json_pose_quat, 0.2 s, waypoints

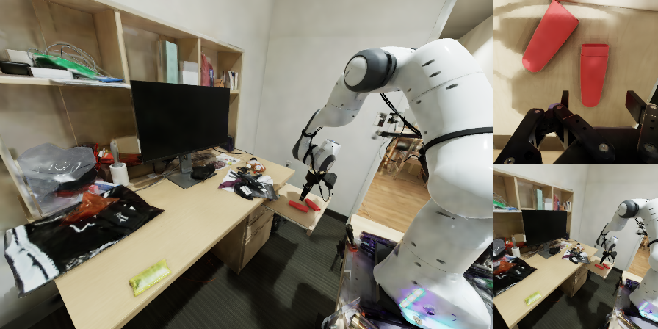R 370 -388 5, 17 0 -99, -1 100 0, 73. Camera 233 505 549, 46 -78 -42, -83 -55 11
{"arm": {"position": [0.370, -0.388, 0.005], "rotation": [0.084, -0.006, 0.996, 0.001], "gripper": 0.073}}

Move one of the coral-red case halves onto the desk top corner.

{"arm": {"position": [0.372, -0.387, -0.017], "rotation": [0.085, -0.006, 0.996, 0.002], "gripper": 0.072}}
